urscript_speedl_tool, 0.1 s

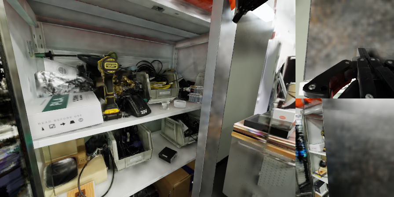R 340 -209 514, -14 72 68, -99 -5 -14, 0. Camera 490, 0 21 98, 100 -1 0

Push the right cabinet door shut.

speedl(in_tool([-0.045, 0.046, 0.058, -0.07, -0.10, -0.19]), a=5)
rq_move(255)
